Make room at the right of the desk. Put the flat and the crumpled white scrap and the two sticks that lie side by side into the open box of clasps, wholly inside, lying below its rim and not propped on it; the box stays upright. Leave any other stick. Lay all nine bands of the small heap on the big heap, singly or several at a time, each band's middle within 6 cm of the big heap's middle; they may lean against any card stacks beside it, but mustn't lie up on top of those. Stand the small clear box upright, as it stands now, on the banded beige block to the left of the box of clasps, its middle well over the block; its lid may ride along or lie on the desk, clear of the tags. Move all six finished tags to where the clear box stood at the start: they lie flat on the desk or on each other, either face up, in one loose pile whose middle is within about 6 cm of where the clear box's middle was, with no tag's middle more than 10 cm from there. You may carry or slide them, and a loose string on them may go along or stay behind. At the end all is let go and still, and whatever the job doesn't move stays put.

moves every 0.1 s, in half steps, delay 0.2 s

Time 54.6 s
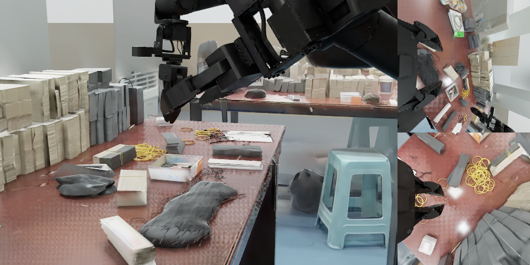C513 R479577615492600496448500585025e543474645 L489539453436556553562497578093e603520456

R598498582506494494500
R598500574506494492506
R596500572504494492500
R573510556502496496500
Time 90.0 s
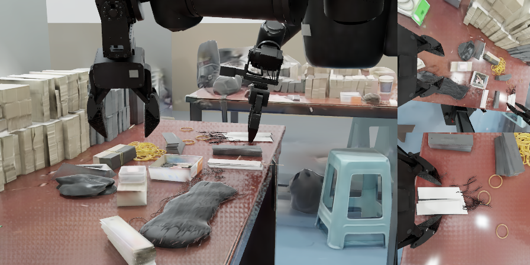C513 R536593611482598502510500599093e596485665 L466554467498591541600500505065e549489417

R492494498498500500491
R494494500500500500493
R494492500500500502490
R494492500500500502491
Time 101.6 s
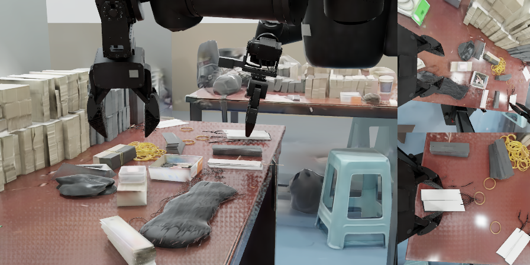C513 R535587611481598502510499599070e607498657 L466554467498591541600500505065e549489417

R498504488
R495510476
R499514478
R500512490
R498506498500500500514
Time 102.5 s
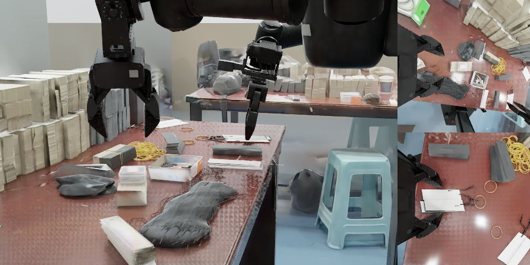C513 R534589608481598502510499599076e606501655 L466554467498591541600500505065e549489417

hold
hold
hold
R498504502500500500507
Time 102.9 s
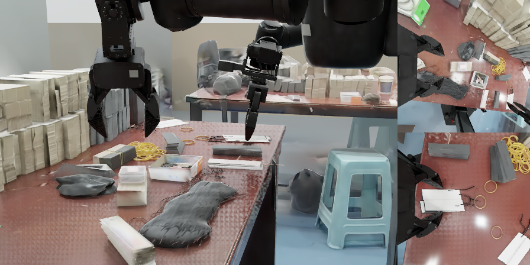C513 R534590607481598502510499599075e606501655 L466554467498591541600500505065e549489417

R498510502500500500507
R498510506500500500513
R498508508500500500510
R500508506500500500507
R500508506
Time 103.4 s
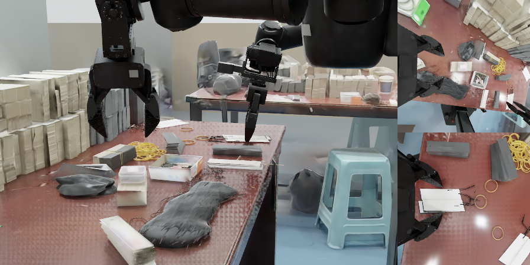C513 R534591608481598502510500599087e606501655 L466554467498591541600500505065e549489417

R502502504500500500494
R504496502500500498494
R504494500500500500489
R500492500500500500492
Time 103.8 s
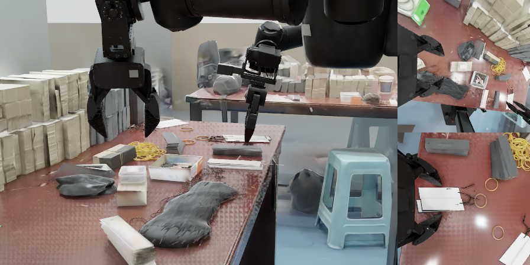C513 R534592609481598502510500599087e606501655 L466554467498591541600500505065e549489417

R500492502500500500487
R500492502500500500490
R498494502500500500480
R500498500500500500483
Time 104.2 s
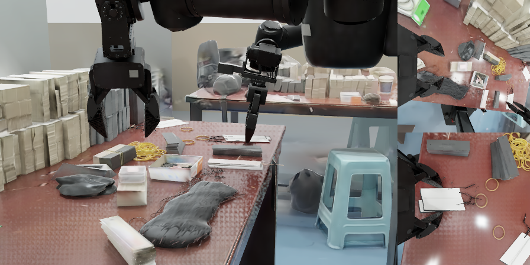C513 R534591609482598502511500599075e607501655 L466554467498591541600500505065e549489417

R500498500500500500485
R498498502500500500485
R498498502500500500485
R498494502
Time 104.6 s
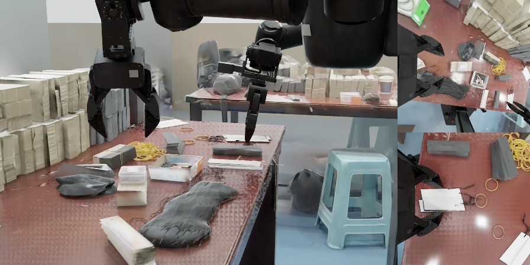C513 R535591609482598502511500599072e607501656 L466554467498591541600500505065e549489417

R498492502
R498482500
R498474500
R498480500
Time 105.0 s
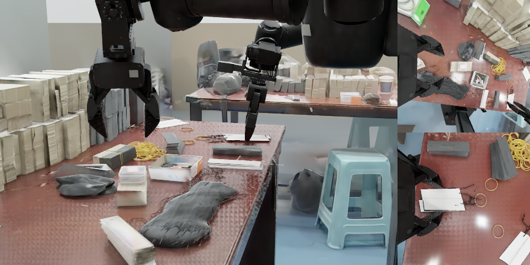C513 R535590609482598502511500599072e606500656 L466554467498591541600500505065e549489417

R496492500
hold
hold
hold
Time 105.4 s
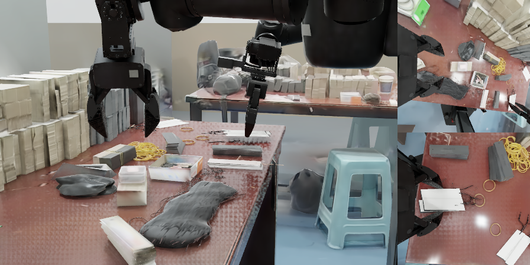C513 R534587609482598502511500599072e605499657 L466554467498591541600500505065e549489417

hold
R476488521500494500490
R453478541500486500490
R422476568502480504490
R408480578502474504490
R400488584502472504490
R400492580502470502490
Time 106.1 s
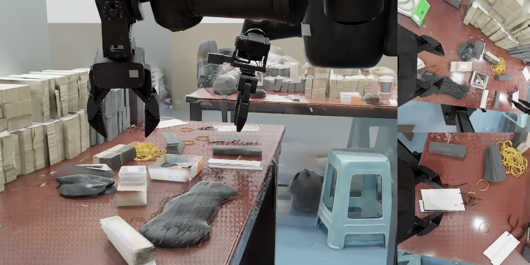C513 R523584618482598498494501600072e597497658 L466554467498591541600500505065e549489417

R402494580502468502490
R400494578502468502490
R404494580502466502490e424444512
R404494582502464500490e424436512
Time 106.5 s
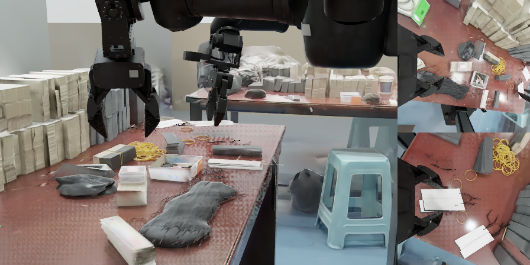C513 R507584632482598495475501597072e584495658 L466554467498591541600500505065e549489417

R406496592504462500490e426442502
R406496596506462500490
R418502586506464498490
R426506578504468498490
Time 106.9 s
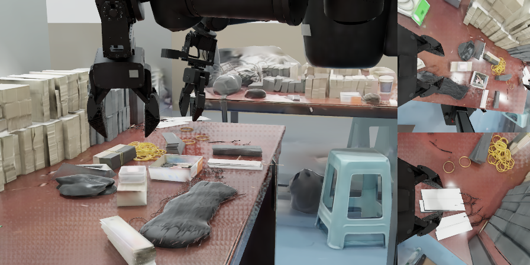C513 R488583646482598489451501587072e570487659 L466554467498591541600500505065e549489417

R443516563504484498490
R459524553
R479530526
R492530516
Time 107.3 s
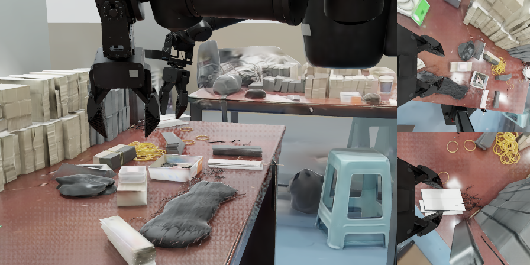C513 R473585659485598488436500577072e558484653 L466554467498591541600500505065e549489417

R502520508500500498514
R506510504500500498508
R504504502500500500506
R502504500
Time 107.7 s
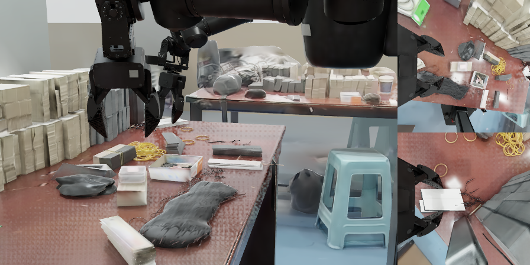C513 R471589661485598488437500577076e553486649 L466554467498591541600500505065e549489417

R504502500
hold
hold
hold
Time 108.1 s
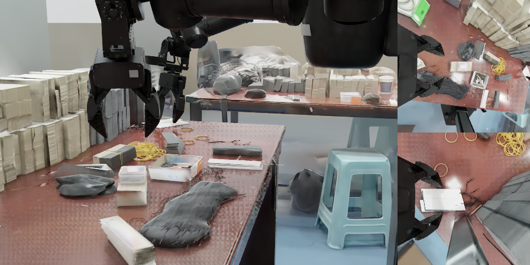C513 R471589662485598488437500577080e553486649 L466554467498591541600500505065e549489417

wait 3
R500476500
R500452500
R504430498
R512424494
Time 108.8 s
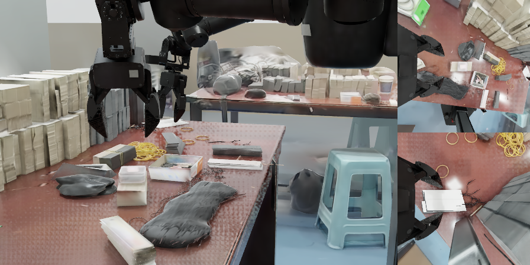C513 R472585662486598488437500578080e556484652 L466554467498591541600500505065e549489417

R538422487
R558422481
R552440483
R534456485
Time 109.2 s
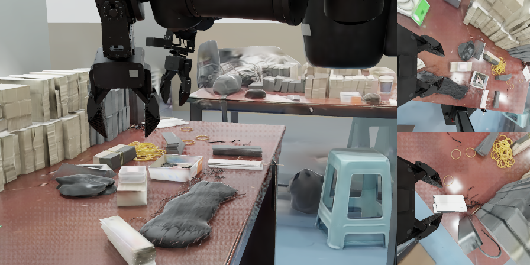C513 R478573660486598488437500578080e562478658 L466554467498591541600500505065e549489417

R514476490
R502488498
R496496500
hold
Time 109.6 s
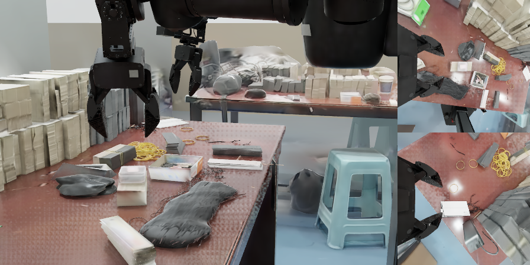C513 R485566658485598488437500578080e570474663 L466554467498591541600500505065e549489417

hold
hold
hold
hold
hold
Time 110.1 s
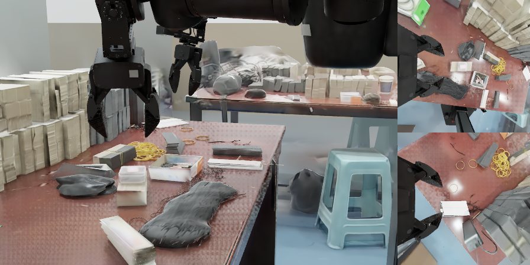C513 R485565658485598488437500577080e570474663 L466554467498591541600500505065e549489417

hold
hold
hold
hold
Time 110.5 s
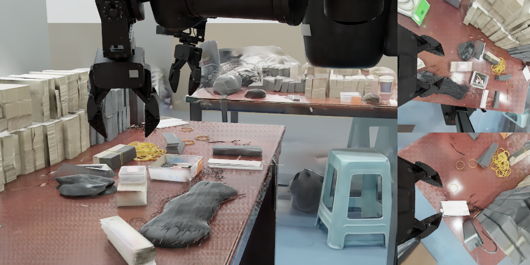C513 R484565658485598488437500578080e570474663 L466554467498591541600500505065e549489417

hold
hold
hold
hold
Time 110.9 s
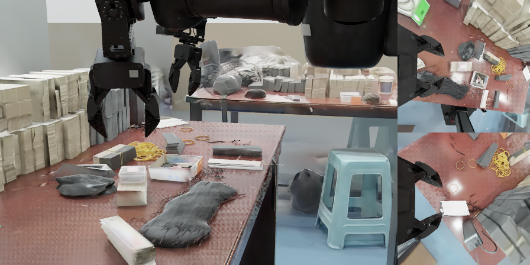C513 R484565658485598488437500577080e570474663 L466554467498591541600500505065e549489417

hold
hold
hold
hold
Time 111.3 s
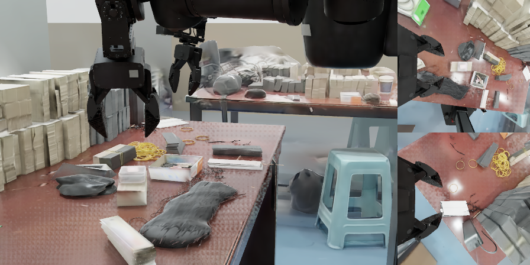C513 R484565658485598488437500577080e570474663 L466554467498591541600500505065e549489417

done
